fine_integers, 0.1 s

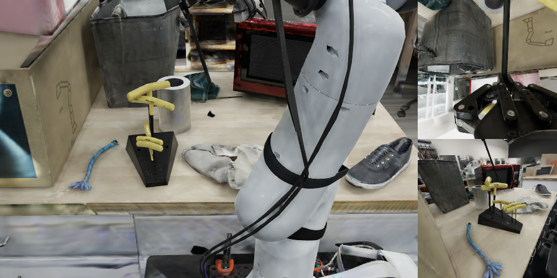R 606 181 390, 43 75 -50, -85 52 4, 11. Camera -546 159 687, 85 -3 -53, -3 -100 0
60645,18084,38971,-10410,19013,6514,1129

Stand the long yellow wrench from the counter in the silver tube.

63495,21143,40918,-9714,17921,7034,19
